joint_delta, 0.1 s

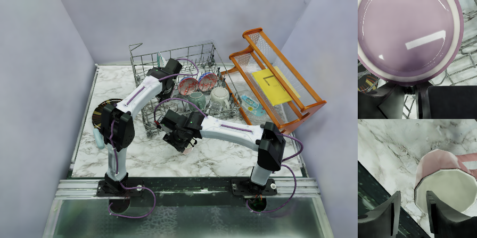R joints 64 101 83 -52 2 5, 163 31 125, 16 30 -94, 86 -51 -1, 36. L joints -31 114 106 -59 -17 -7, 401 116 160, 48 7 -87, -30 -93 -23, 14. Camera -166 47 948, 49 -1 -87, -1 -100 1

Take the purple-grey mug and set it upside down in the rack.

R500509477520508507501 L512500474518512498486
